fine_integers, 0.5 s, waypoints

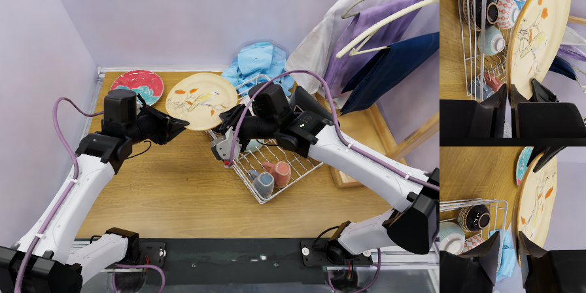R 308 26 256, 33 76 -56, 39 43 82, 25. L 303 139 254, 67 -52 -53, 42 -32 85, 6. Camera -111 42 853, 49 -1 -87, -1 -100 0
30773,2588,25635,7878,25664,14265,2500,30273,13903,25411,19519,9635,5324,584

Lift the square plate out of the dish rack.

28629,-2768,28585,9086,24968,15165,2584,33029,17064,24373,19298,10575,5795,0
